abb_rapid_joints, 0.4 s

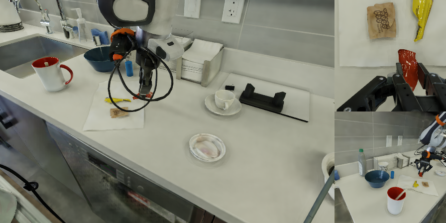R joints 21 11 -37 -135 29 135 15, 470 -90 56, -3 25 -97, 79 60 13, 28. Camera 66 -427 399, 67 40 -63, 51 -86 0
MoveAbsJ [21.3,11.2,-37.0,-135.4,29.2,135.0,14.9], vmax, fine, tool0;
g_MoveTo 28.0;

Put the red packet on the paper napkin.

MoveAbsJ [24.0,12.3,-32.7,-134.2,30.0,135.6,14.4], vmax, fine, tool0;
g_MoveTo 0.4;
